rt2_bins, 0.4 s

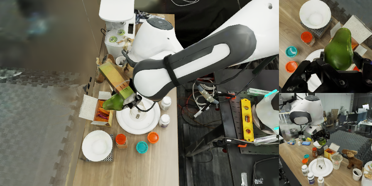R 668 42 228, 37 25 -90, 66 -75 7, 61. Camera 571 318 854, 3 -45 -89, -100 -7 0

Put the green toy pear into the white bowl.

0 144 161 121 136 123 127 189
